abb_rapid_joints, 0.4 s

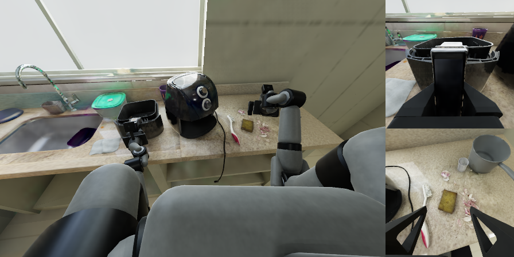R joints -7 10 14 -124 30 88 20, 581 -282 150, 66 -11 -74, -13 -99 2, 89. L joints 31 4 21 -131 6 20 -6, 508 362 66, 94 28 -18, 28 -96 0, 29. Torso joints 709. Base. Camera 62 62 545, 70 0 -71, 1 -100 1
T_ROB_R: MoveAbsJ [-7.2,9.6,13.8,-124.2,30.3,87.8,19.7], vmax, fine, tool0;
T_ROB_R: g_MoveTo 89.5;
T_ROB_L: MoveAbsJ [31.5,3.8,21.3,-130.5,5.6,19.6,-5.5], vmax, fine, tool0;
T_ROB_L: g_MoveTo 29.3;
Set_torso [708.9];
Set_base [0.0,0.0,0.0];

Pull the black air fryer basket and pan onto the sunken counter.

T_ROB_R: MoveAbsJ [-3.7,-0.1,12.9,-120.3,17.0,82.3,19.7], vmax, fine, tool0;
T_ROB_R: g_MoveTo 89.3;
T_ROB_L: MoveAbsJ [30.0,3.5,21.2,-127.2,5.3,17.3,-5.5], vmax, fine, tool0;
T_ROB_L: g_MoveTo 0.0;
